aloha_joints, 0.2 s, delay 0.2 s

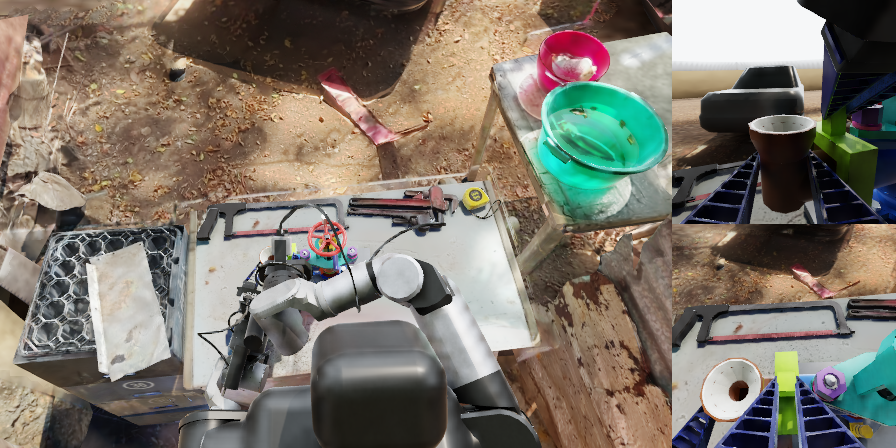R joints -108 -7 91 -88 -45 86 28, 439 123 191, 80 0 -61, -2 -100 -2, 16. L joints 8 21 -18 -94 15 -28 90, 438 175 152, 93 -30 21, -30 -95 -2, 43. Camera 18 17 1204, 44 -1 -90, -6 -100 -2
[0.132, 0.373, -0.305, -1.647, 0.257, -0.493, 1.568, 0.42, -1.885, -0.119, 1.591, -1.529, -0.790, 1.504, 0.486, 0.15]

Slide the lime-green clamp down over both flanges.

[0.134, 0.372, -0.309, -1.648, 0.255, -0.492, 1.571, 0.30, -1.877, -0.115, 1.595, -1.527, -0.790, 1.498, 0.489, 0.02]
